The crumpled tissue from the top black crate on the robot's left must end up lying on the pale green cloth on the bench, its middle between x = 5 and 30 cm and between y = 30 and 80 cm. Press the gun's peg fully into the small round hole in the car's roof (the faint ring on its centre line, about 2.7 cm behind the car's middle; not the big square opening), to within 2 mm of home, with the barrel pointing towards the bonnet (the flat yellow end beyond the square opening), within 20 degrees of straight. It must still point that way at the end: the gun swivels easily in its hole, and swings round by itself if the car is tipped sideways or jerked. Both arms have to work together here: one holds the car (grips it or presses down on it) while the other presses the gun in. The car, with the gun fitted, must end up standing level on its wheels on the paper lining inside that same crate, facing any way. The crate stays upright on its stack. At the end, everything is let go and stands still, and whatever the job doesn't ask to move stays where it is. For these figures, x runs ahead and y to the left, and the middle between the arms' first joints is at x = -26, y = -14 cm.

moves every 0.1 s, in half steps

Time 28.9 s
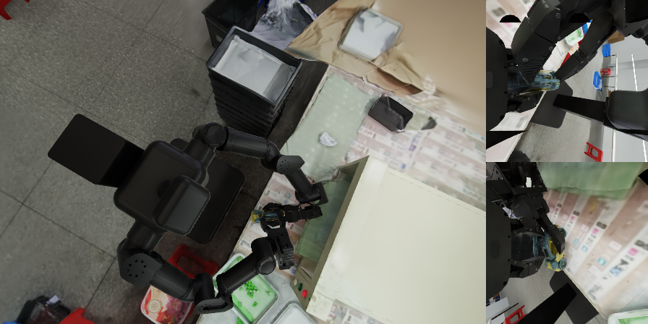C580 R534792237491584553401498486059e464740171 L527808237420559489486500599059e533741294

R499510496
R499510496
R500510498
R500512498
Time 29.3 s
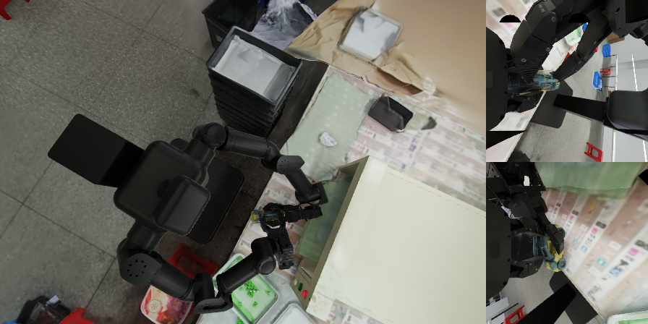C580 R534793237491584553401498486059e464741171 L527808237420559489486500599059e533741294

R499512496491500498490
R499514496485500499490
R497516497483500498490
R497518495483500498490
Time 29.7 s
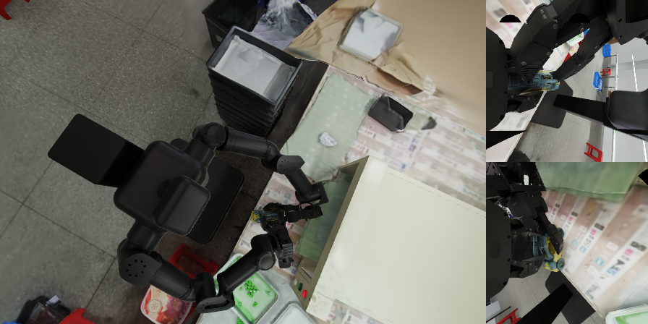C580 R534794237492588547401499486059e466740172 L528808237420559489486500599059e533741294

R497514495490500500490
R497510495
R497510495
R497510495
R497510495
R497510495
R497510495
R497510495
R497510495
R497510495
R497510495
R497510495
R497510495
R497510495
R497510495
R497506495490502500490
